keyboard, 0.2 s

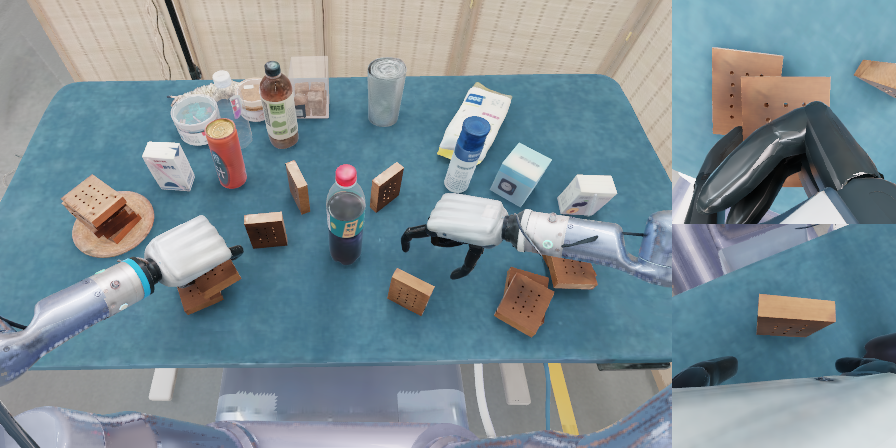R 148 625 329, -37 86 -35, -86 -18 48, 77, tips -14 84 128, -23 148 140, -27 79 86, -39 82 70, -56 79 65. L -218 641 325, 2 100 10, 84 -7 54, 65, tips 11 88 124, 28 143 140, 30 80 88, 41 82 68, 57 79 64. Camera 712, -1 84 54, 100 2 0

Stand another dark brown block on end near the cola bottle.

R> d22 f1 s3 i9 l5 z6 L> d33 r4 s11 k5 q5 l7 x45
